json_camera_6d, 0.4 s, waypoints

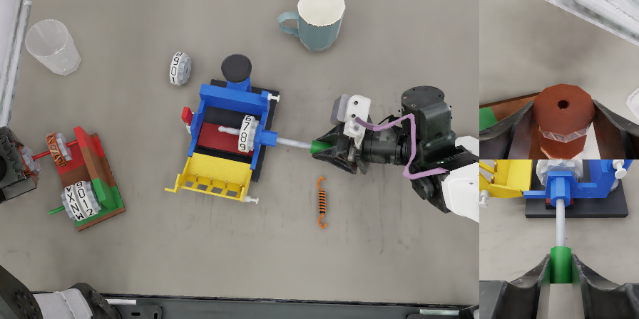R 137 -20 850, -88 -10 46, 25 -93 28, 22. L -390 8 894, -20 10 98, -42 -91 0, 62. Camera 891, -7 -31 -95
{"right": {"position": [0.137, -0.020, 0.850], "rotation": [-0.401, -0.356, -0.844, 0.246, -0.929, 0.275], "gripper": 0.022}, "left": {"position": [-0.390, 0.008, 0.894], "rotation": [-0.884, 0.414, -0.219, -0.425, -0.905, 0.003], "gripper": 0.062}}

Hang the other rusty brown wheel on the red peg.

{"right": {"position": [0.137, -0.020, 0.850], "rotation": [-0.401, -0.356, -0.844, 0.246, -0.929, 0.275], "gripper": 0.018}, "left": {"position": [-0.384, 0.009, 0.892], "rotation": [-0.886, 0.417, -0.203, -0.428, -0.904, 0.006], "gripper": 0.051}}
